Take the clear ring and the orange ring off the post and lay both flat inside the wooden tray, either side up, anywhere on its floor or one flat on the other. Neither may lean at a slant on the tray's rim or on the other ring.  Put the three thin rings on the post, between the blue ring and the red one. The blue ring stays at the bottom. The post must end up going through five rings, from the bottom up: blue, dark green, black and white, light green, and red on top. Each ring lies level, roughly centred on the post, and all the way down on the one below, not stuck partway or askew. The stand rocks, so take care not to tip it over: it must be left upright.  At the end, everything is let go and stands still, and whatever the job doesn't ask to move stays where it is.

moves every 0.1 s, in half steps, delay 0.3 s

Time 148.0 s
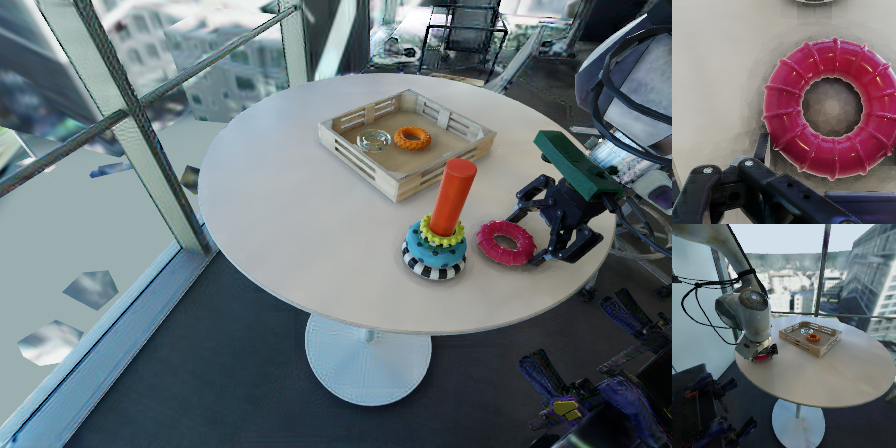C545 R574613342455589496492500600088e616459284

R500502500500500500488
R500502500500500500488
R500502500500500500490
hold
R500504498
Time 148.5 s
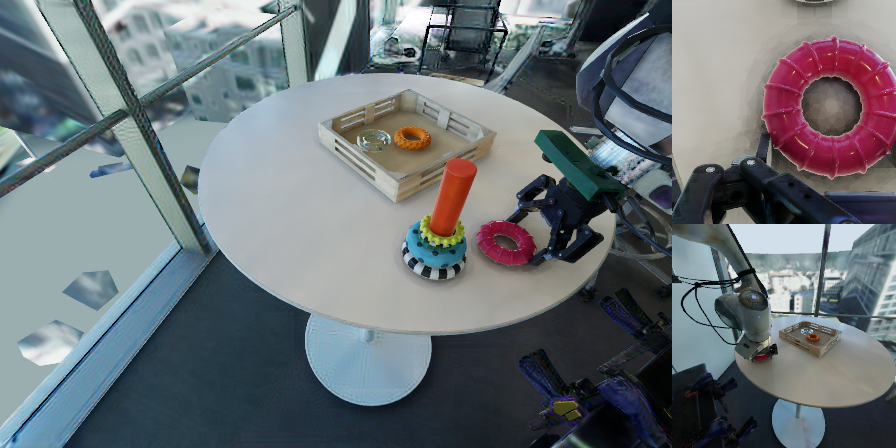C545 R574613342455589496492500600082e616459283

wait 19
R498498500
R498494500
R498494500
R498494500
R498494500
R498494500
R500494500
R500494500
R500492500500500500512
R500492500500500500512
R500492502500500500510
R500492502
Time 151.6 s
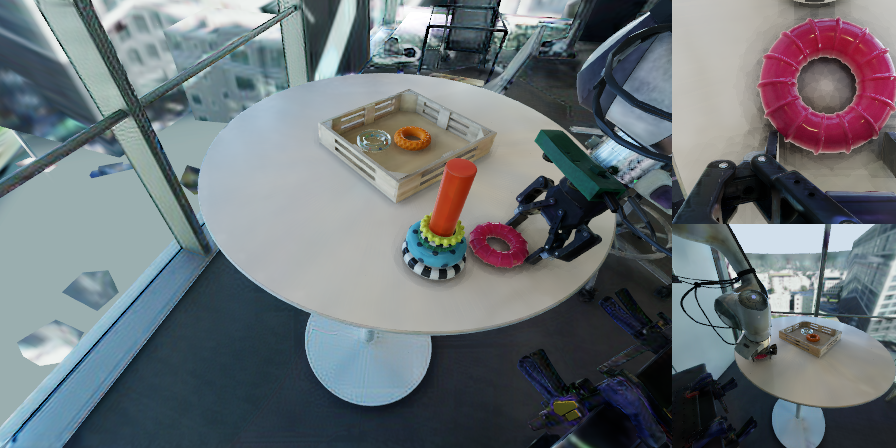C545 R574613342455589496492500600077e616459283

R500492502
R498492502
R500492502
R500494500
hold
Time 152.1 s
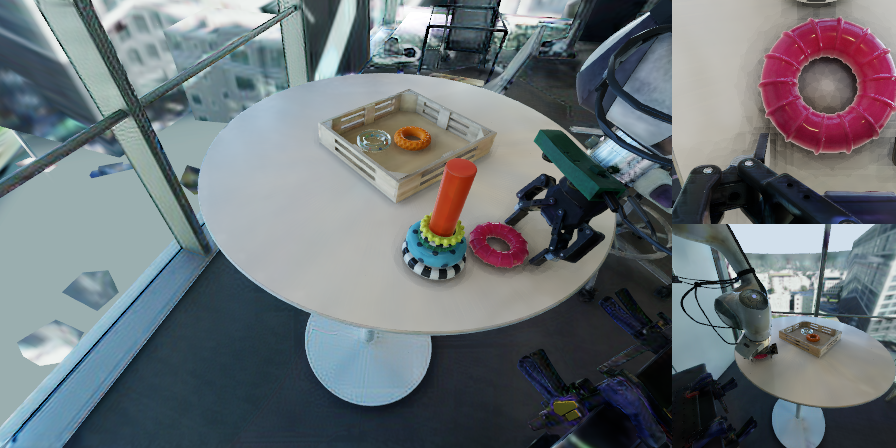C545 R574612342455589496492500600088e616458283

hold
R504502497
R504502497
R504502497
R504502497
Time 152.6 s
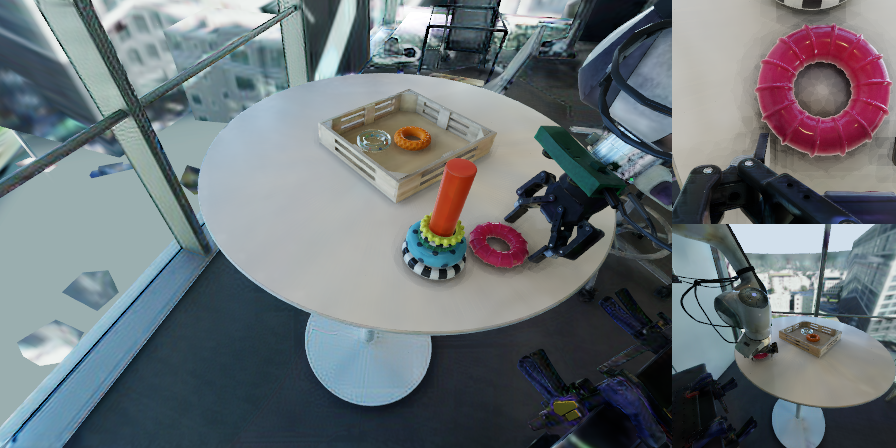C545 R573611343455589496492500600088e617458283

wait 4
R493502495500506500500
R489506492500512500500
R486506490500516500500
R482508491500516500500
R481508495502514498500
R486506498504510497500
